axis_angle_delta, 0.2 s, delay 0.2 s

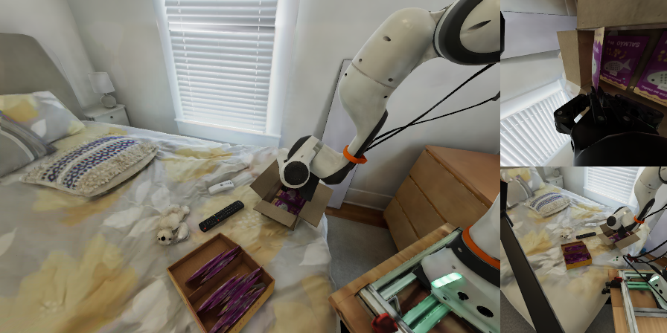R 558 152 105, 62 -47 -63, -31 59 -74, 12. Camera 26 615 624, 74 -36 -56, -42 -91 4

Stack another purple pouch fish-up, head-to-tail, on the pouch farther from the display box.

position: 0.6 0.4 -3.2; rotation: 0.38 -0.92 -0.04 0.7; gripper: 0.0
